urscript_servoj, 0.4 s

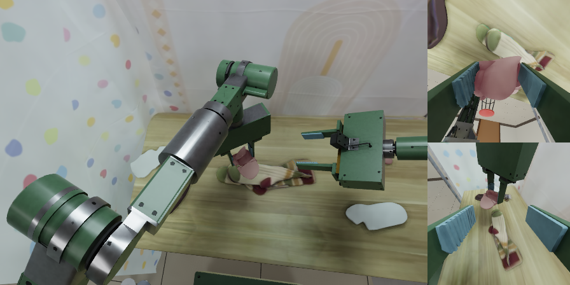R joints 50 83 -68 -92 59 -44 67, 477 -105 261, 15 86 -50, 98 -17 -1, 71. L joints 142 -118 -92 -50 157 81 -47, 488 46 179, -14 -8 -99, 48 -88 1, 53. Camera 221 16 817, 42 15 -89, 11 -99 -12
servoj([0.8721, 1.4539, -1.1861, -1.6084, 1.0370, -0.7648, 1.1747]) # right
rq_move(44) # right
servoj([2.4831, -2.0643, -1.6115, -0.8658, 2.7426, 1.4130, -0.8240]) # left
rq_move(99) # left

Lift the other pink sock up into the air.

rq_move(47) # right
servoj([2.5099, -2.0606, -1.5648, -0.7820, 2.7505, 1.5047, -1.1618]) # left
rq_move(104) # left
